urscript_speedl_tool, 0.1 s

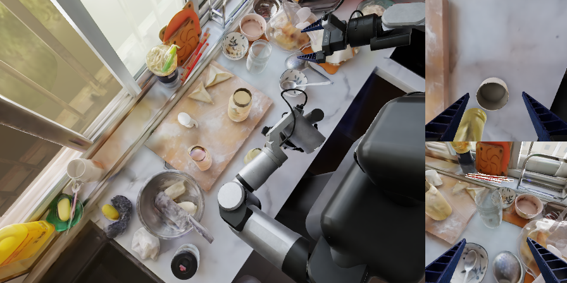R 321 846 544, -81 57 17, 20 -1 98, 103. L 256 973 211, 8 99 14, 90 -1 -44, 93. Camera 1039, 0 98 21, 100 0 0

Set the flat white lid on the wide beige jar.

speedl(in_tool([0.000, 0.000, 0.000, 0.00, 0.00, 0.00]), a=5) # right
rq_move(0) # right
speedl(in_tool([-0.064, -0.028, -0.009, 0.09, -0.36, -0.01]), a=5) # left
rq_move(27) # left
